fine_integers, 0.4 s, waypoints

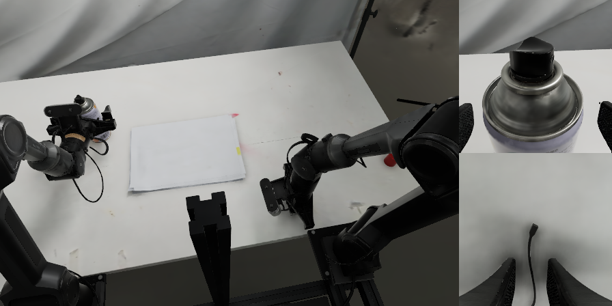R 134 -214 12, -2 -1 -100, 100 1 -2, 24. L 468 282 98, 95 -4 -30, -4 -100 -1, 100. Camera -124 1 717, 53 -10 -84, -18 -98 0
13394,-21376,1217,-22033,-22355,356,2415,46801,28172,9846,25127,-623,18538,9980

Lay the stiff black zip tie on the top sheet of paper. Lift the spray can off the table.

13524,-21412,932,-22258,-22090,284,2406,47034,28333,9446,25102,-673,18535,8644
